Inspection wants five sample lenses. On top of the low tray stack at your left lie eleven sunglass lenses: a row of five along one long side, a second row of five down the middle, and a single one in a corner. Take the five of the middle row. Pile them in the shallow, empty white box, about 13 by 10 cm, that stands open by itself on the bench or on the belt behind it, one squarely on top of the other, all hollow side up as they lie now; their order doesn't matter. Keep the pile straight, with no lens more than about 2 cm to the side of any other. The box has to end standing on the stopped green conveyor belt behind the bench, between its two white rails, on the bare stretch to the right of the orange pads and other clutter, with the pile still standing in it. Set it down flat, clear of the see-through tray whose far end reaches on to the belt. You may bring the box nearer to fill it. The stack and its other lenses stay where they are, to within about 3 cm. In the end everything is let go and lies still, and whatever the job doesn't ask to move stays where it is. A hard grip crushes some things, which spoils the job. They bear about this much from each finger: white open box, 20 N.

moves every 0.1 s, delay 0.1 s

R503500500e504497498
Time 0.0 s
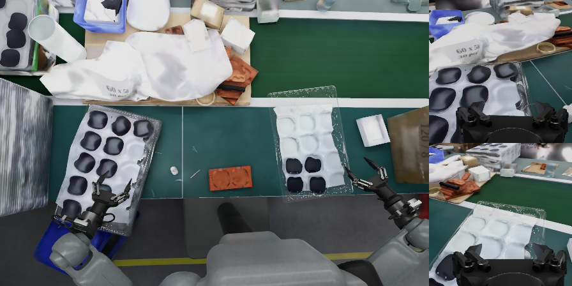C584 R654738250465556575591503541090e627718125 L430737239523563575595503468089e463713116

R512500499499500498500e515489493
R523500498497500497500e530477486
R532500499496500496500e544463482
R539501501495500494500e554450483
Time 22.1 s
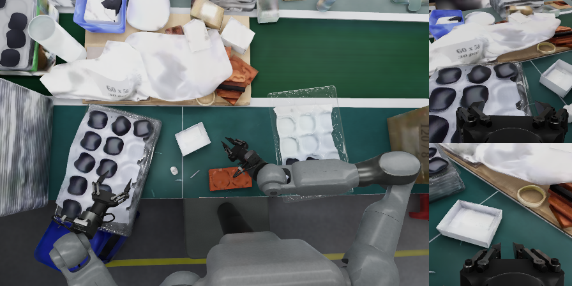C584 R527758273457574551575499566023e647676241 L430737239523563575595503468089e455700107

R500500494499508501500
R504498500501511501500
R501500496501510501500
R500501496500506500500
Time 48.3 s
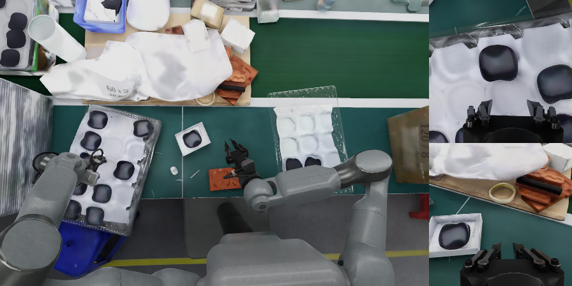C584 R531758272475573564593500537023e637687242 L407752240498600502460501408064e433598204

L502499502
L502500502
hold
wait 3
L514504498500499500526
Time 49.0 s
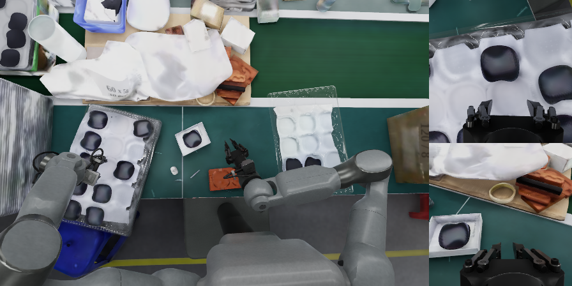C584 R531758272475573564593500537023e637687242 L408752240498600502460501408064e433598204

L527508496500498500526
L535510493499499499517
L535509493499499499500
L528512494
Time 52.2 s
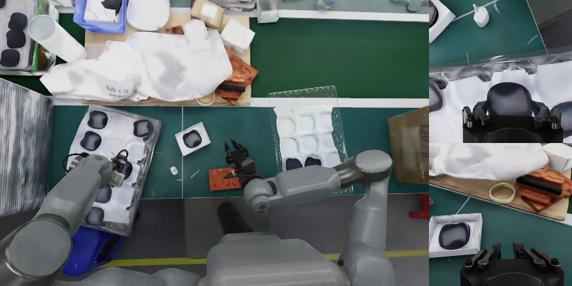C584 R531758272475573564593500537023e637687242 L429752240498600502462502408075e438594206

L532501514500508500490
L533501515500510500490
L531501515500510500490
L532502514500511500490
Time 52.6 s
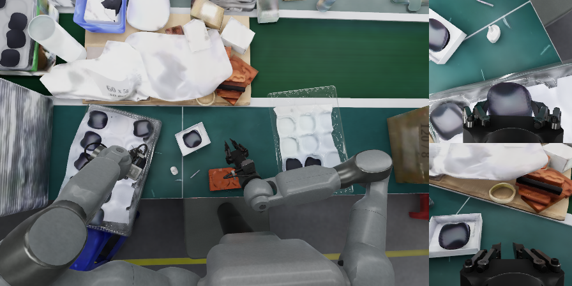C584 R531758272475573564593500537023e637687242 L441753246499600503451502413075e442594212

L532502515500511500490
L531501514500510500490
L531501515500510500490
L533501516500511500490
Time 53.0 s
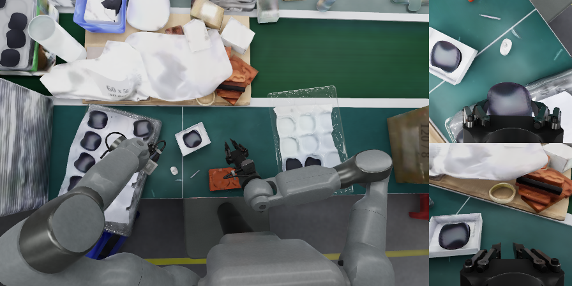C584 R531758272475573564593500537023e637687242 L454753252499600503439502421075e448595218

L531501516500510500490
L531501516500510500490
L532501516500511500490
L531501516500510500490
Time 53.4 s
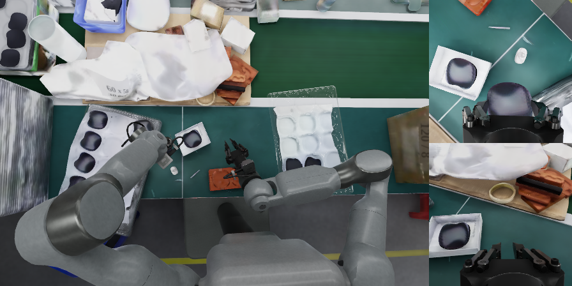C584 R531758272475573564593500537023e637687242 L466753258499600502428501431075e455596225

L531501516500510500490
L532501517501511500490
L531501517501510500490
L531506516500510499490e506513513
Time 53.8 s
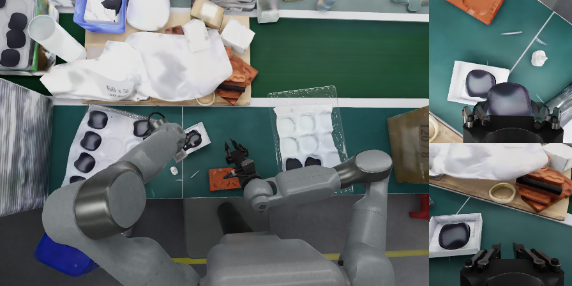C584 R531758272475573564593500537023e637687242 L478753264499600502418501442075e462597230

L531511516500511499490e502519515
L530512515500509499490
L523520512500507500490
L517528510501506500490
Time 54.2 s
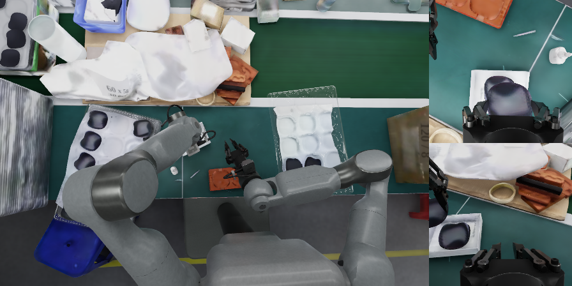C584 R531758272475573564593500537023e637687242 L489758270500600502411501454075e465604236

L512526506500503500490e493529514
L507527504e486531511
L504531505
L502530501
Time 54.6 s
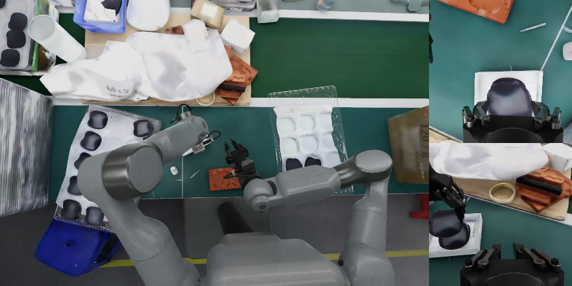C584 R531758272475573564593500537023e637687242 L493769272500600502410501457075e465614242

L501525502
L501517502e491520504
L500512502e488517501
L502506503501500499515
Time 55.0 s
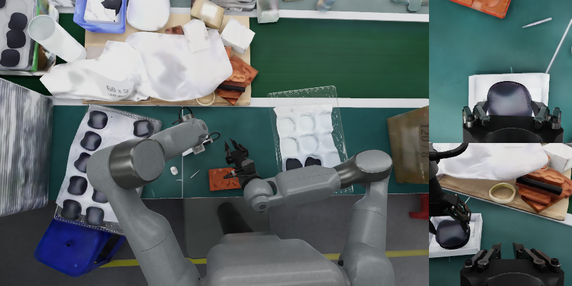C584 R531758272475573564593500537023e637687242 L493778272500600502409501458075e464623245

L501502503501500500515
L501500502501500500511
hold
hold
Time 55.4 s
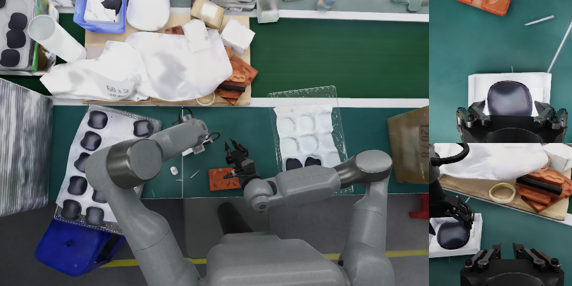C584 R531758272475573564593500537023e637687242 L493779272500600502409501458088e463624244

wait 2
L501481501
L500461500
L499449502
L498448498
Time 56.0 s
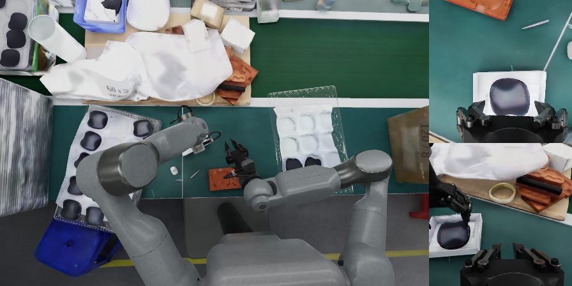C584 R531758272475573564593500537023e637687242 L493769273500600503409501458088e461617241

L487453491
L478458486
L482477488
L494493495
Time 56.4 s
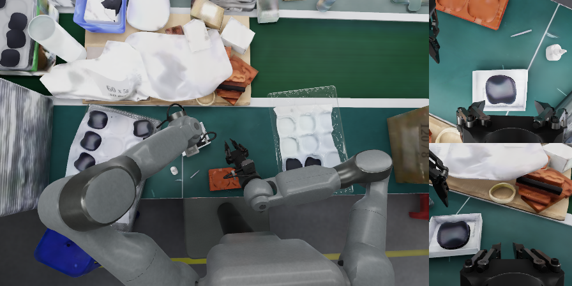C584 R531758272475573564593500537023e637687242 L488752269500600503409502458088e455604231

L499500498
hold
hold
L494499500500499500500e498499498
L482499499500496501500e496496495
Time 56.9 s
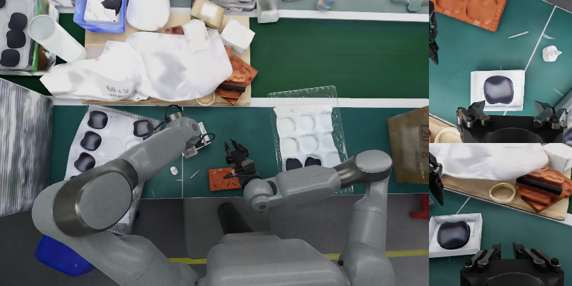C584 R531758272475573564593500537023e637687242 L487751268500600503409501458088e454602229

L464498499500492502500e492493490
L448496496500488503500e488490484
L435494492501485503500e485487479
L426493486501482503500e483486475
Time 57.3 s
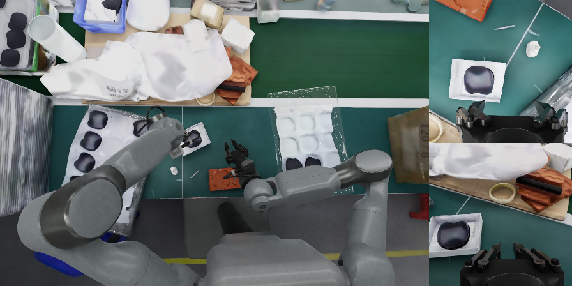C584 R531758272475573564593500537023e637687242 L471750267497600503416499446088e450599224

L420493477500480502500e481486472
L420493470501478502500e481487469
L421493463501477501500e480488467
L427495455501477500500e480491466
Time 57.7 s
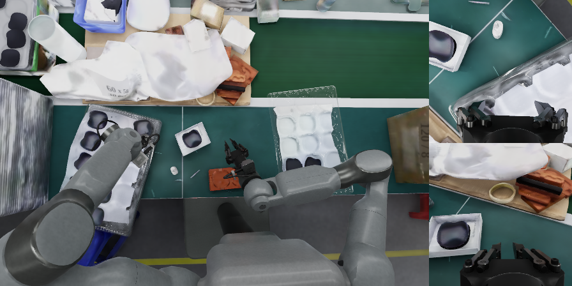C584 R531758272475573564593500537023e637687242 L439747256493600502435497424088e443594212

L434497450501476500500e480493466
L445500447501477499500e482496467
L455502447501479497500e483498469
L464504449501481497500e485500472
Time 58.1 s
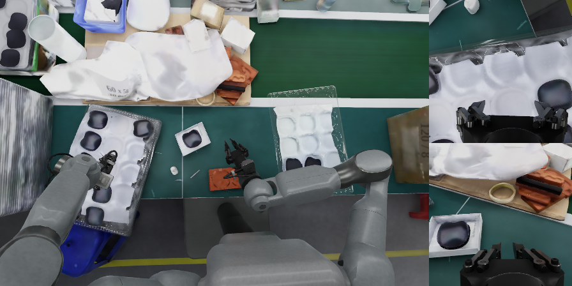C584 R531758272475573564593500537023e637687242 L415746235494600501463499407088e436591199

L472505455501483498500e487501476
L481506462500486498500e489502480
L489505472500490498500e492502485
L494503484501494498500e496501491
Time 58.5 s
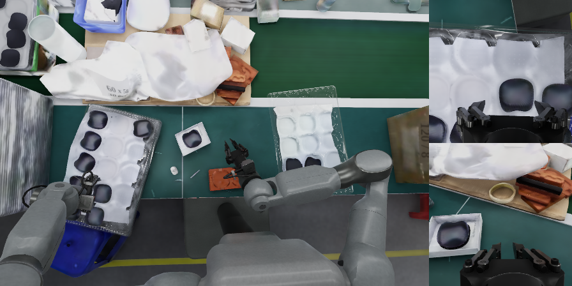C584 R531758272475573564593500537023e637687242 L405749218497600501484500401088e431592190

L498501495e499500496
hold
hold
hold
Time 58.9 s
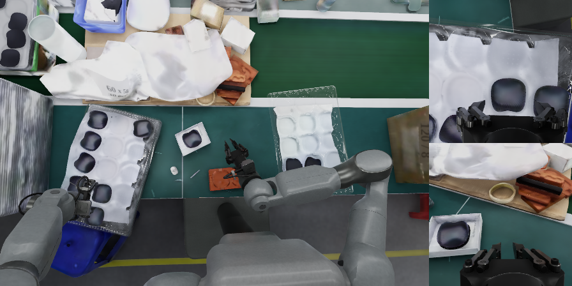C584 R531758272475573564593500537023e637687242 L405749215498600501488501401088e430593188

hold
L499511501
L499524501
L500527499
L500524500
L499519501
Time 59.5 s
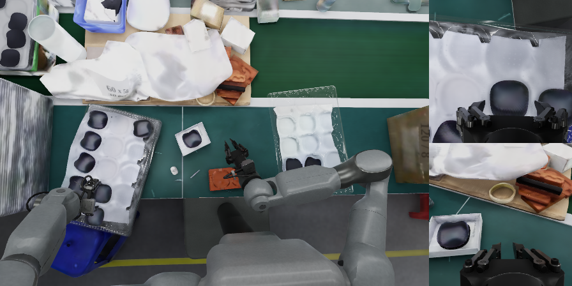C584 R531758272475573564593500537023e637687242 L405757215499600502488502401088e425598189

L499516500
L499511500
L499508500
L499504500500500501493
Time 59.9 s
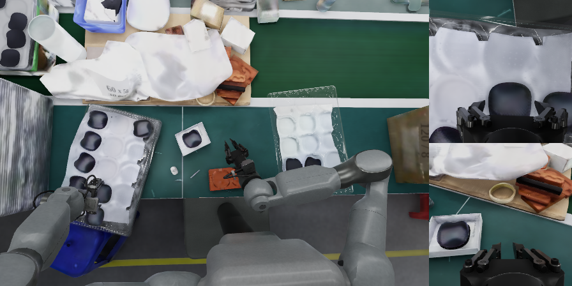C584 R531758272475573564593500537023e637687242 L405763215499600502488502401088e422603190

L499501500500500501493
L500500500500501500489
L501500500500501500493
L501500499499500500483
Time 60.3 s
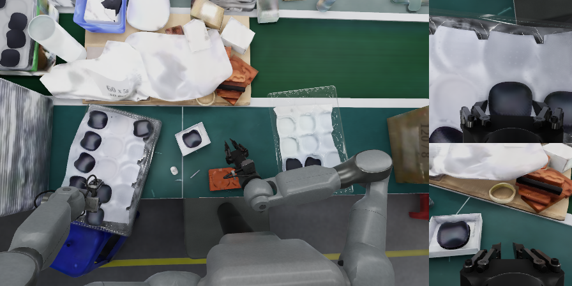C584 R531758272475573564593500537023e637687242 L404764215498600502488502401079e422604190

L500500499499500500486
L500500499500500500488
L500500499500500500488
L500500499500500500488
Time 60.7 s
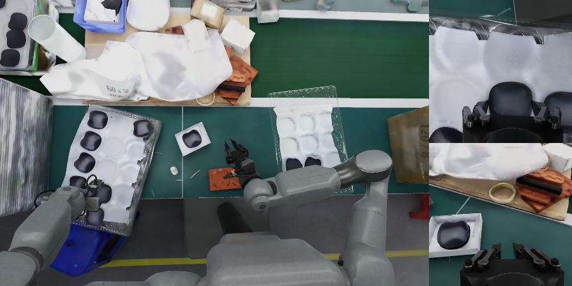C584 R531758272475573564593500537023e637687242 L405764215498600502488502401076e422604190

L500493500
L500487500
L500474501
L501464499
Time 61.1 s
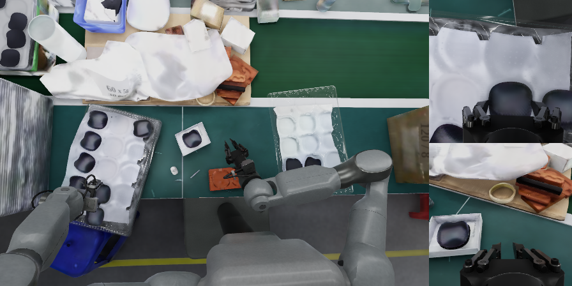C584 R531758272475573564593500537023e637687242 L404760215498600502488501401075e424601190

L500476500
L500493500
L502500498
hold
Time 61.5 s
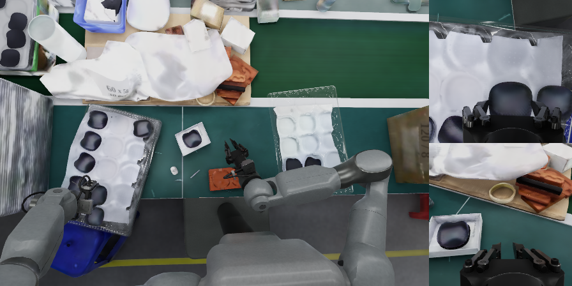C584 R531758272475573564593500537023e637687242 L404752215498600502488502401075e428594188

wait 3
L513501508500502500490
L526501516500504500490
L530500519500504500490
L530501517500507500490
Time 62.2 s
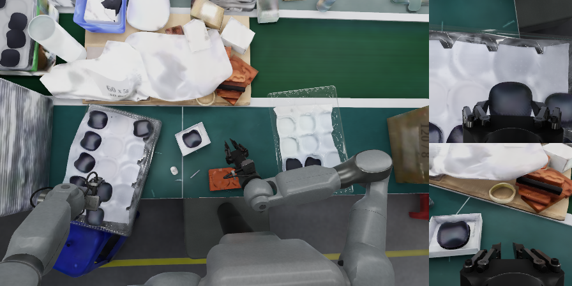C584 R531758272475573564593500537023e637687242 L410752219498600502485502401075e429594190

L531501518500510500490
L530501517500510500490
L529501517500511500490
L531501517499511500490
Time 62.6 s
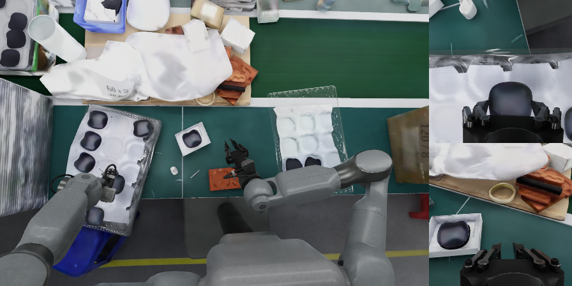C584 R531758272475573564593500537023e637687242 L422752227498600502473502404075e431594194

L529500517499510500490
L529501518500511500490
L530501519500511500490
L530501517500510499490
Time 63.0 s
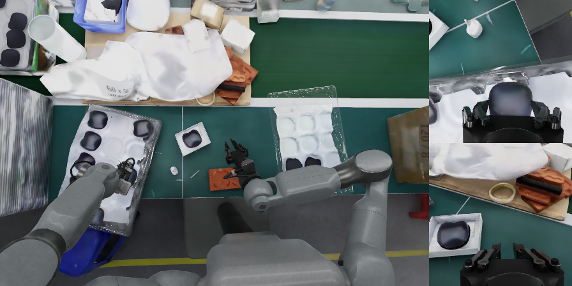C584 R531758272475573564593500537023e637687242 L433753234498600502459501409075e433594200

L529501518500510500490
L530501518500511500490
L529501517500511500490
L529501516500510500490
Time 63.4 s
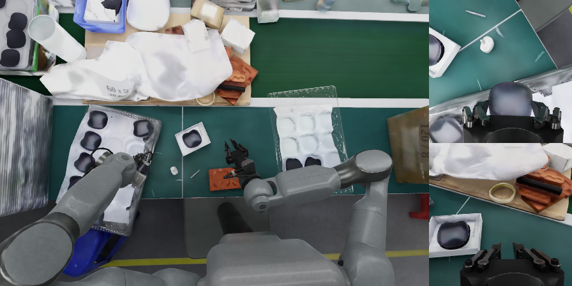C584 R531758272475573564593500537023e637687242 L445753241499600502446502416075e437595207

L531501518500511500490
L529501518500511500490
L528501519500510500490
L529501520500511500490
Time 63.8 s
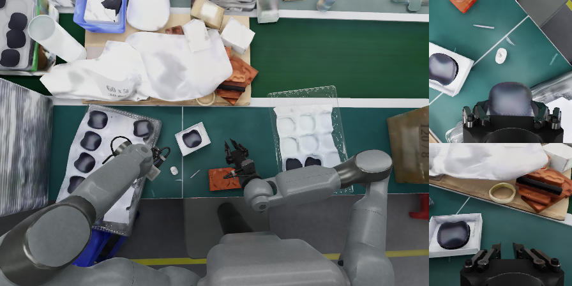C584 R531758272475573564593500537023e637687242 L456753248499600502434501425075e442596214

L529501519501510500490
L528501518501510500490
L530501519500511500490
L529501519500510500490
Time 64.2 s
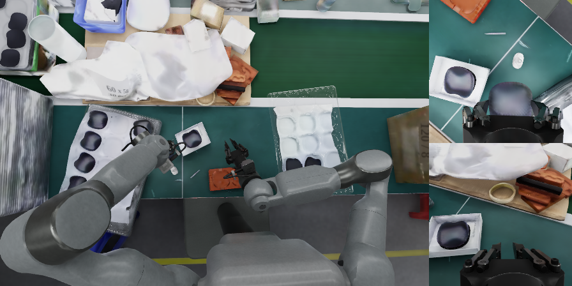C584 R531758272475573564593500537023e637687242 L468753256500600502424502436075e449597221

L529501520500510500490
L530501520500511500490
L528501520501510500490
L528505519501509500490
